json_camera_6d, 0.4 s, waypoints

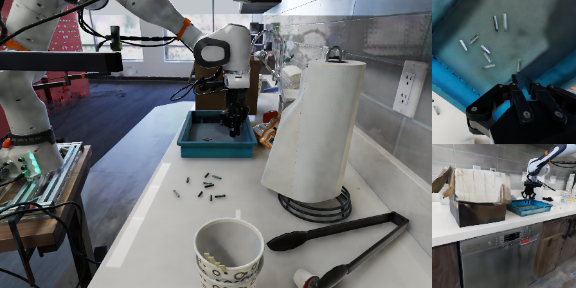R 66 -39 938, 0 92 39, 69 -28 67, 21. Camera 380, 0 -92 -39
{"arm": {"position": [0.066, -0.039, 0.938], "rotation": [-0.727, -0.267, 0.632, 0.686, -0.283, 0.670], "gripper": 0.021}}

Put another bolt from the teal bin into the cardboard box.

{"arm": {"position": [0.059, -0.016, 0.961], "rotation": [-0.727, -0.269, 0.631, 0.686, -0.283, 0.670], "gripper": 0.020}}
